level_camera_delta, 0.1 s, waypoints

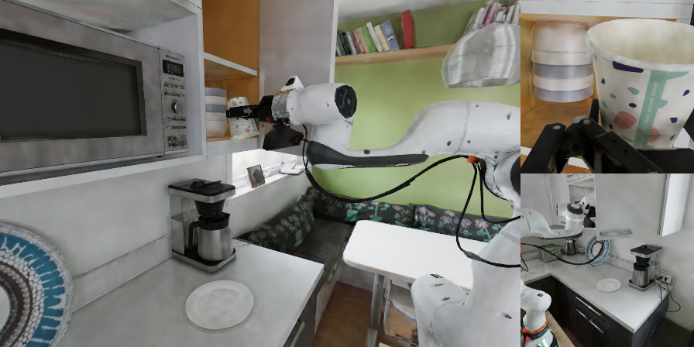R -66 -24 779, -71 6 70, -70 4 -72, 71. Camera 613, 0 20 98, 100 -1 0

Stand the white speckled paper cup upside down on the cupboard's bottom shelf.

R472491533505506508499
